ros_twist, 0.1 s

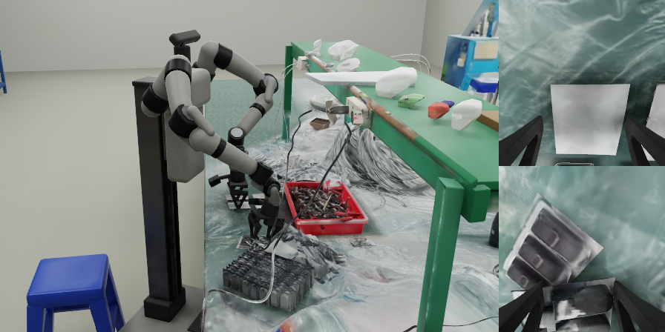R 381 -243 21, -24 -13 -96, 65 71 -26, 58. L 204 -13 26, -1 -2 -100, -49 87 -1, 70. Camera 900 -1702 840, -34 88 -34, 93 36 0

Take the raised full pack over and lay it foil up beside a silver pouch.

right_twist: {linear: {x: -0.020, y: -0.008, z: 0.054}, angular: {x: 0.00, y: 0.00, z: 0.00}}
right_gripper: {position: 0.053}
left_twist: {linear: {x: 0.018, y: -0.010, z: 0.027}, angular: {x: -0.30, y: 0.12, z: 0.16}}
left_gripper: {position: 0.076}
